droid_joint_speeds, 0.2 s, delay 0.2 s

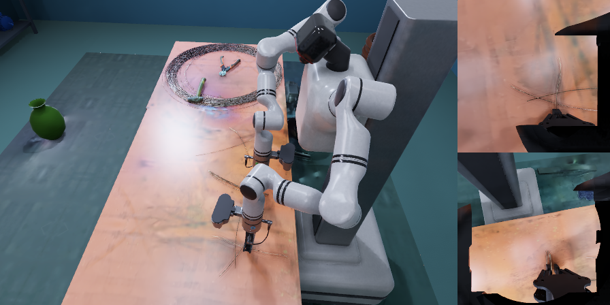R joints 102 129 -160 -52 -93 -56 101, 193 118 14, 1 6 -100, 16 99 6, 12. L joints -9 -78 120 98 127 76 -198, 215 342 15, 0 0 -100, -20 -98 0, 1. Camera 244 816 930, 6 -70 -71, -100 -8 0

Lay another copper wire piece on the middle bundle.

[0.23, 0.01, 0.22, 0.21, 0.21, -0.32, -0.19, 0.81, 0.00, 0.00, 0.00, 0.00, 0.00, 0.00, 0.00, 1.00]
